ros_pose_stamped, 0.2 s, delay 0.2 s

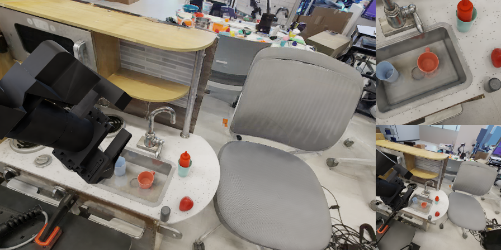R 406 -164 274, 56 -16 -82, -31 -95 -3, 74. Camera 216 -368 636, 72 14 -68, 31 -94 14
pose: {position: {x: 0.4060, y: -0.1641, z: 0.2739}, orientation: {x: 0.940, y: -0.154, z: 0.302, w: 0.035}}
gripper: {position: 0.0739}

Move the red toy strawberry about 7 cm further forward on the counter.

pose: {position: {x: 0.4212, y: -0.2076, z: 0.2205}, orientation: {x: 0.944, y: -0.195, z: 0.261, w: 0.041}}
